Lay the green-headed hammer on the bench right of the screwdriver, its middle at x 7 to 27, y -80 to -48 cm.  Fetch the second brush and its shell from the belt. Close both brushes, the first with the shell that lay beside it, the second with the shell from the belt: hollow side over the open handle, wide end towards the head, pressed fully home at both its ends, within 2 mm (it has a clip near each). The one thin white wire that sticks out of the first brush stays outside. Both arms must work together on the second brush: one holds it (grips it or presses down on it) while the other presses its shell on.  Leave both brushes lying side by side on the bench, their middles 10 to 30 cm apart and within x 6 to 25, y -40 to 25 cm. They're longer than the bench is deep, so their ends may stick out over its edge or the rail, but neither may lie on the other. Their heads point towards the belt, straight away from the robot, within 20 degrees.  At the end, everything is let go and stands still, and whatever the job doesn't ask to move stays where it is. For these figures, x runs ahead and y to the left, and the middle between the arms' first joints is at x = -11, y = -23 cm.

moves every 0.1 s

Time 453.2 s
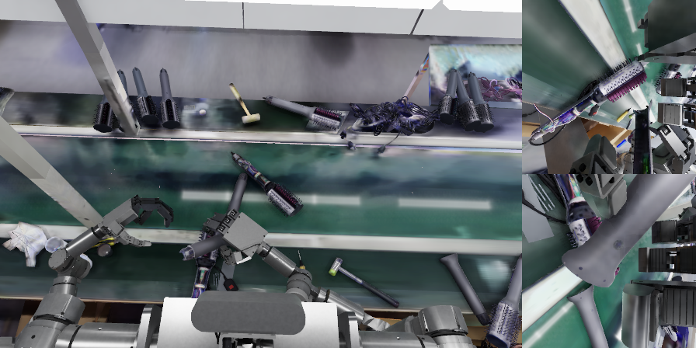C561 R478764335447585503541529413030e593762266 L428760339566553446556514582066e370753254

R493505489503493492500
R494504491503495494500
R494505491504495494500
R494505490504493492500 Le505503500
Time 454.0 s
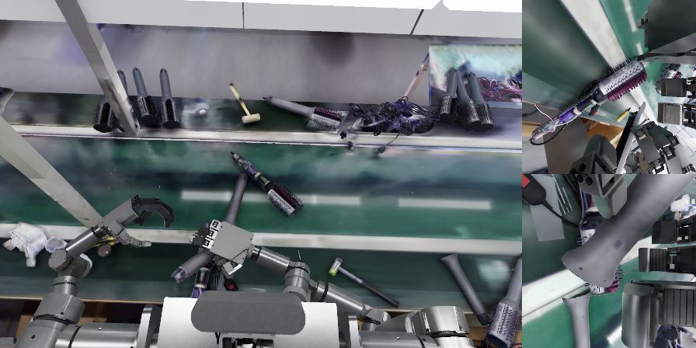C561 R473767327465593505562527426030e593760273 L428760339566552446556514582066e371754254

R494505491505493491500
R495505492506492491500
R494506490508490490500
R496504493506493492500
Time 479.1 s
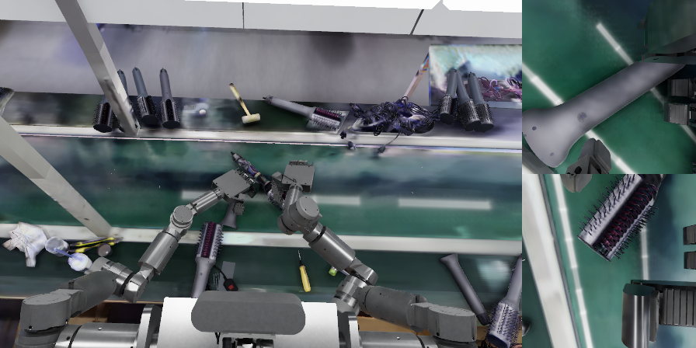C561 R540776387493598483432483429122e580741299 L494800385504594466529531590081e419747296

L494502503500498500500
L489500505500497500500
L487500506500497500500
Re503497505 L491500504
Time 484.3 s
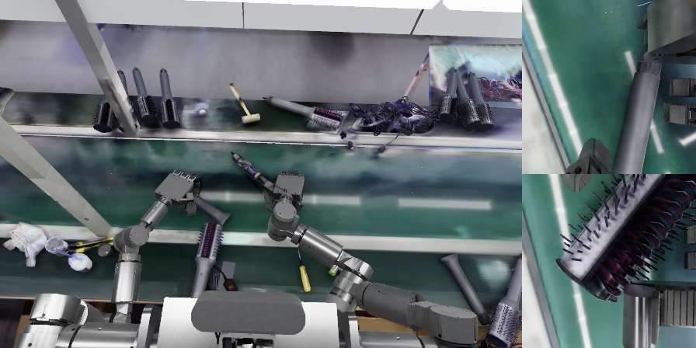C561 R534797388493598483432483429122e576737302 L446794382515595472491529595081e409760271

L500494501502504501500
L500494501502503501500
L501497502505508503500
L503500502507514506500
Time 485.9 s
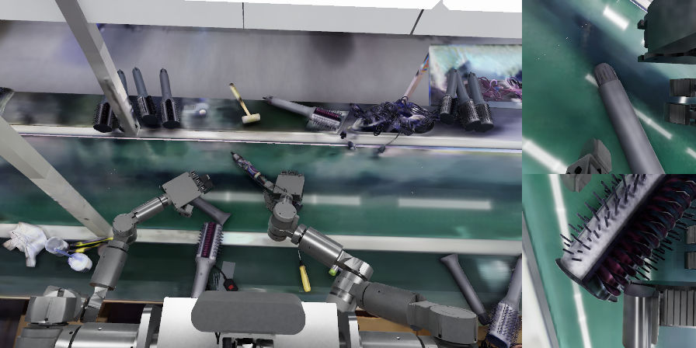C561 R534797388493598483432483429122e576737302 L448793385486599503543503590082e390754282

L502500502504509503500
L502499502503508502500
L501499501503507502500
L501500501504508503500
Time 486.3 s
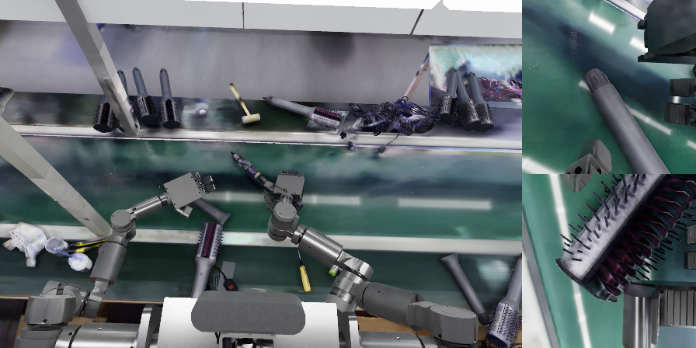C561 R534797388493598483432483429122e576737302 L449793386483598511553500585082e390753286

L502500502505509503500
L502500502504507503500
L501500500501503501500
hold
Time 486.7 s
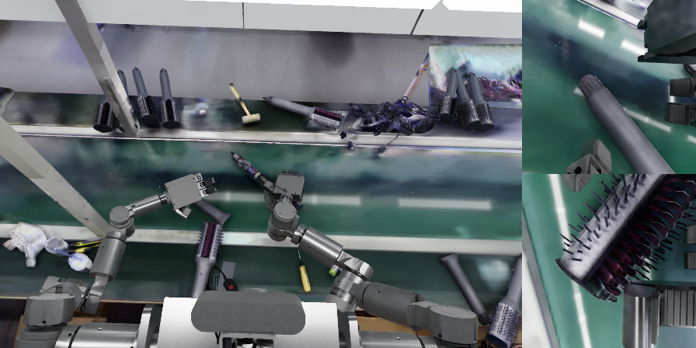C561 R534797388493598483432483429122e576737302 L449793386481597517560498580082e390752289

hold
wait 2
L503505501499499498479
L506509502498499497479
L506510502497498497506
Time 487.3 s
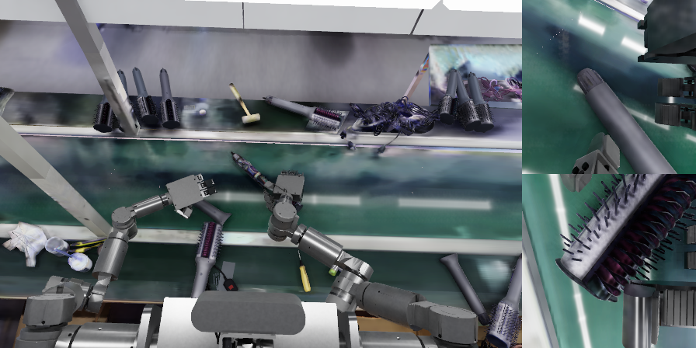C561 R534797388493598483432483429122e576737302 L450796386483598514559498581058e392752289

L506508502497498496500
L506508502498499497500
L505507502499499497500
L504506501498499497500
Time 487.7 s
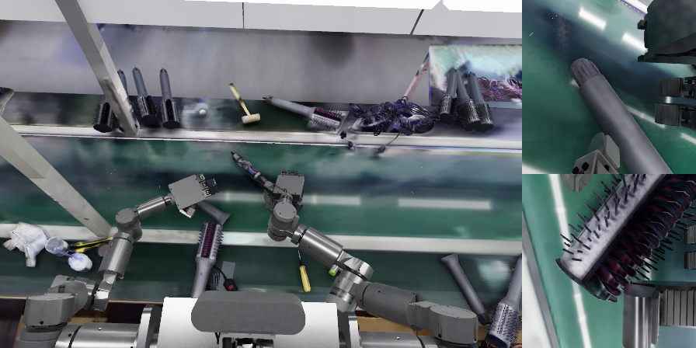C561 R534797388493598483432483429122e576737302 L453799387487599511557498582058e396752290

L504505501498499498500
L503503501
L501504500
L500505500
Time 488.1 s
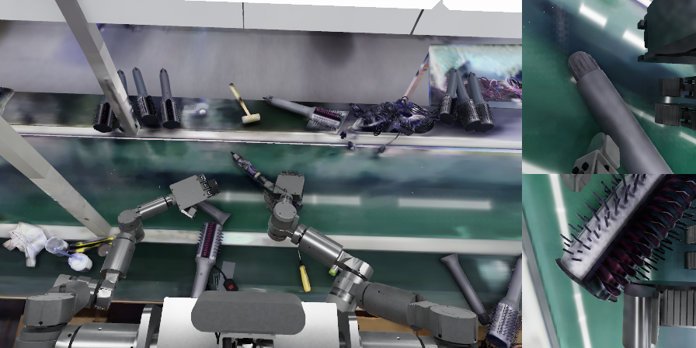C561 R534797388493598483432483429122e576737302 L453801387488599510556498582058e397752291

L500504500
L501504500
L501504500
L500503500
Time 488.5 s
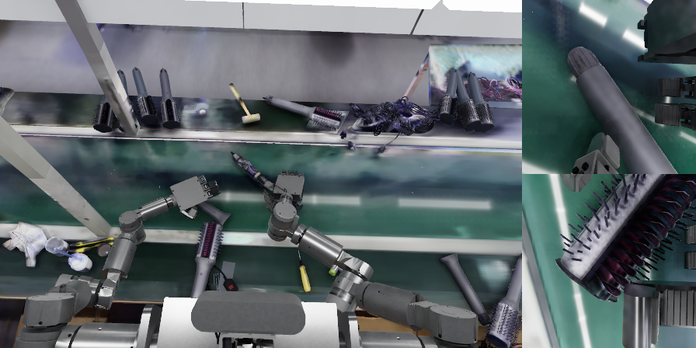C561 R534797388493598483432483429122e576737302 L454803387488599510556498582058e398752291

L500503500500500499500
L500503500
L500502500
L500502500
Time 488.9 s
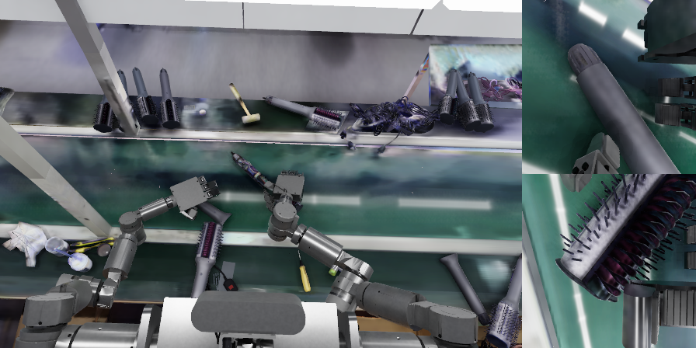C561 R534797388493598483432483429122e576737302 L453804387489599510556498582058e399752292

L500502500
L501502500
L501502500
L500502501
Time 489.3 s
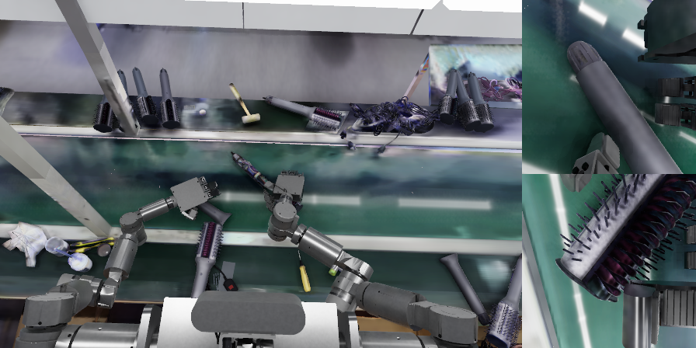C561 R534797388493598483432483429122e576737302 L454805387489599510556498582058e399752292

L500503501
L500502500
L500502500
L500503500
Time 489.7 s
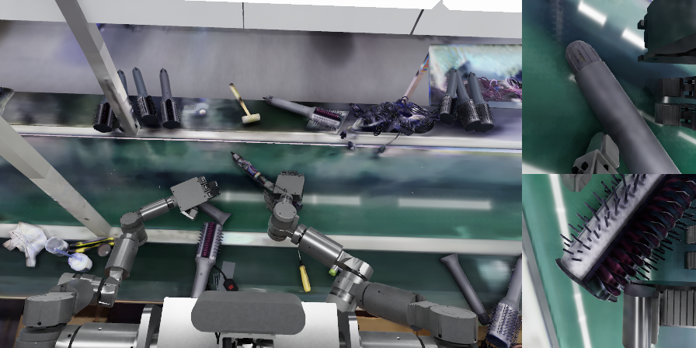C561 R534797388493598483432483429122e576737302 L454805388490599510556497583059e400751293

hold
hold
hold
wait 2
R500500500499499500460 L499501500500500500468
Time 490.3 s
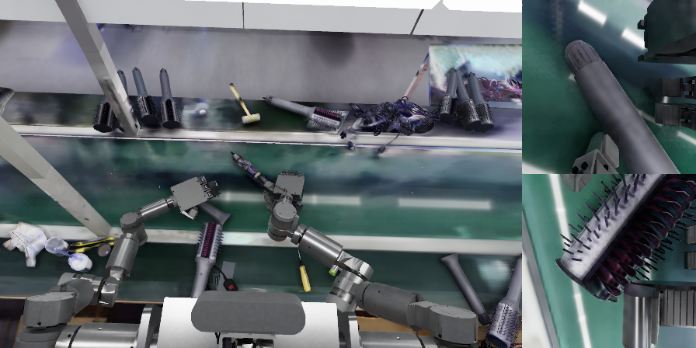C561 R534797388493598483432483429104e576737302 L454805388490599510556497583044e400751293

R500500500500499500460 L499501500500500500468
R500500500500500500474 L500500500500499500505
R501501500500500500471 L500500500500499500505
R500500500500500500478 L500500500500500500505
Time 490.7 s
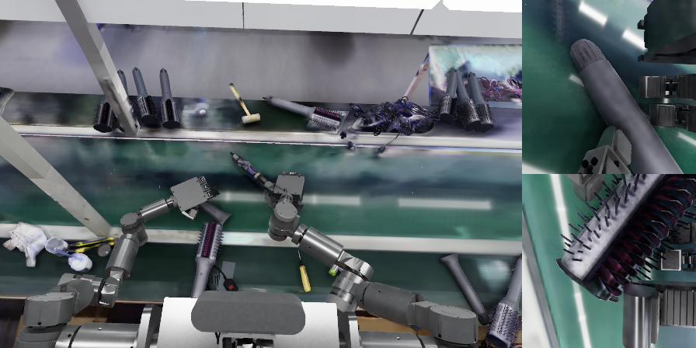C561 R535797388494598482432483429083e576737302 L454805388490599510556497583029e400751292

R499500499500500500478 L500500500500500500505
R500500500500500500478 L500500500500500500505
R501498500 L500496501500500500505
R501496499 L500492502500500500505
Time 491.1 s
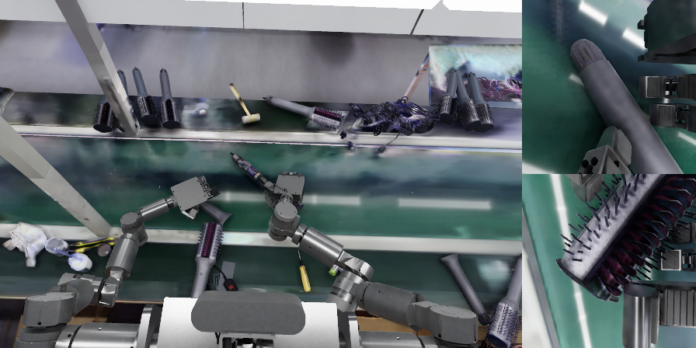C561 R535797388494598482432483429083e576737302 L454805388490599510556497583029e400751292

R502496499 L500492502500500500505
R501496499 L499493502500500500505
R500497499 L500493502500500500505
R500497499 L500494502500500500505
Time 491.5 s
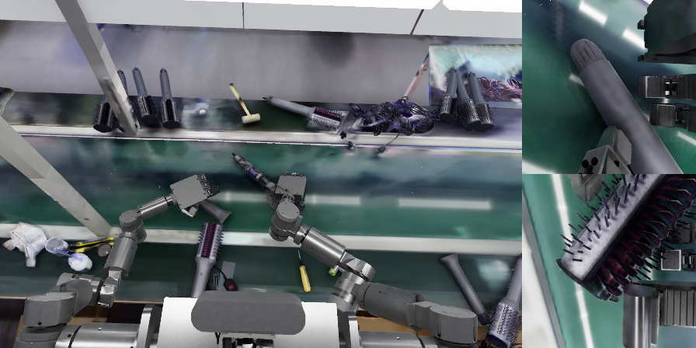C561 R536796387495598481431483429083e578738302 L454802389490599509556498583029e399751292

R501497499 L500495501500500500505
R501498500 L500495501
R500498500 L500495501
R500498500 L500496501
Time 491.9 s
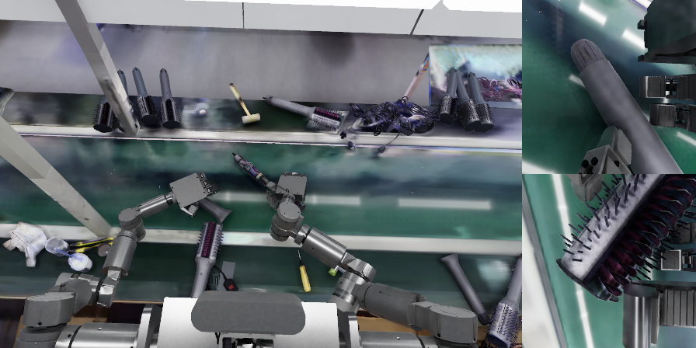C561 R537795387495598481431483429083e578739302 L454800389490599509556498583029e398751292

R500498500 L500497501
R500498499 L500497501
R500498499 L500497501
R500498500 L500497501
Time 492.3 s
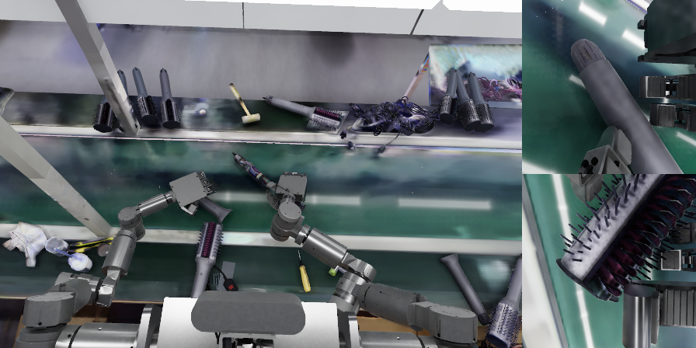C561 R537795386495598481431483429083e579739302 L454799390490599509556498583029e398751293

L500497500
R500499500 L500497500
L500498501
R500498500 L500498501
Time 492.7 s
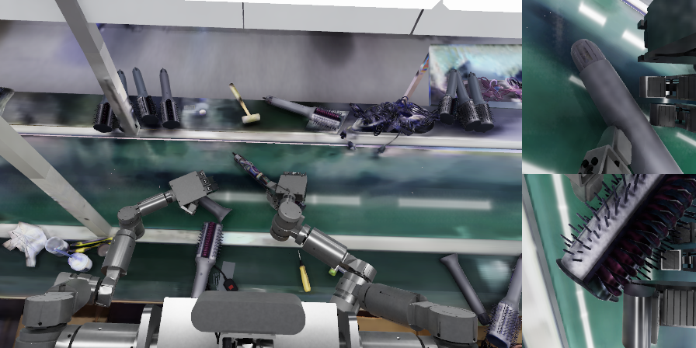C561 R537794386494598481431483429083e579739302 L454798390490599509556498583029e398751293

R500498500 L500497500
R501499500 L500498500
R501499499 L500498501
R500499499 L500498501
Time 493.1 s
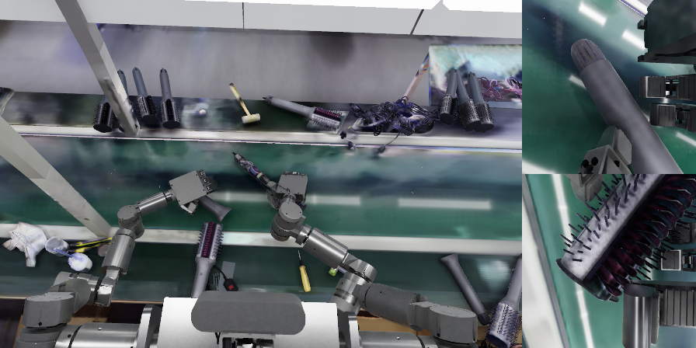C561 R537794386494598482431483429083e579739302 L454797390490599509556498583029e397751293

R500499500 L500497500
L501498500
hold
hold
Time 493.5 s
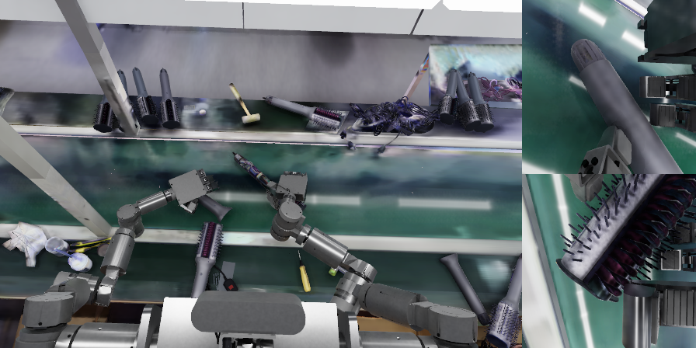C561 R537794386494598482431483429083e580740301 L454796390490599510556498583029e397751293

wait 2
R502499498501496500490 L501494500
R505500496501491499490 L502488500
R506502495501490499490 L502486500
R504501497501493500490 L501490500
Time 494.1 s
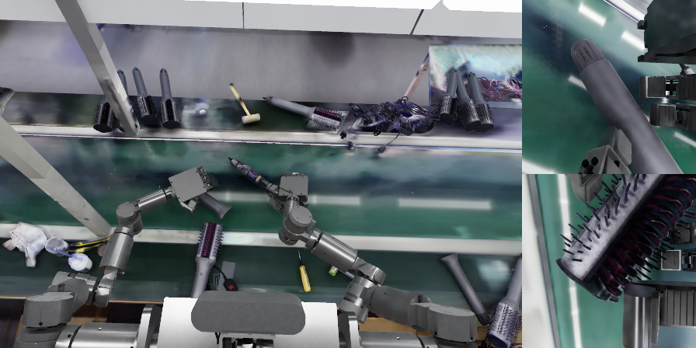C561 R539793385497598483440485422083e587744300 L455792390490599509556498583029e396751293

R505502497501494500490e513513489 L502490500
R505501496502492500490e515515486 L504488500
R505501496502491500490 L504487500500499500500
R504502496501493499490 L503489500
